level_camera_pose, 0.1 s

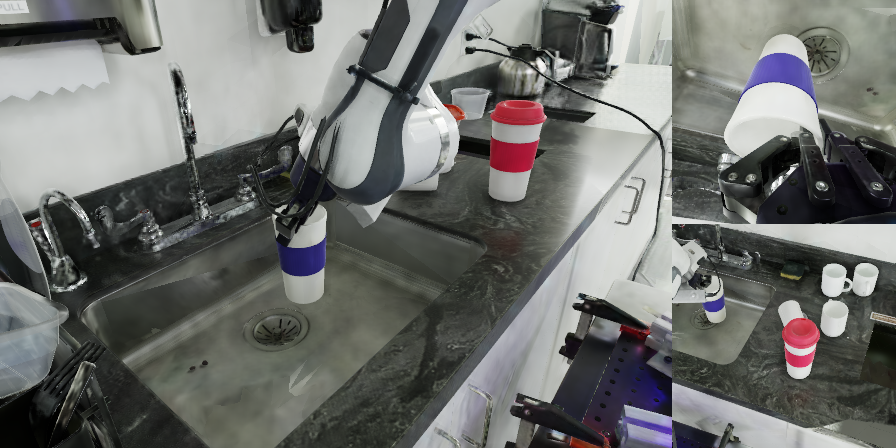R -92 348 633, -44 86 26, -40 8 -92, 10. Camera 384, -2 46 89, 100 4 0
R477587408456586526460508408010

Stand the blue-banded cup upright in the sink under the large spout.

R468588404457587524464508407000
